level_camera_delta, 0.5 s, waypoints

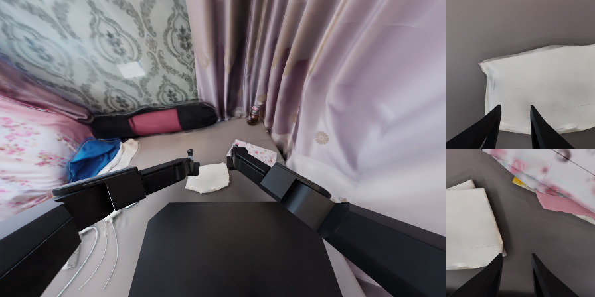R 58 676 285, -5 100 -4, 100 5 1, 32. L -176 675 266, 5 98 18, 100 -6 1, 33. Base. Camera 757, -1 85 53, 100 1 0

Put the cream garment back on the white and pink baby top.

R500500500500500500502 L500500500500500500501 B492508528
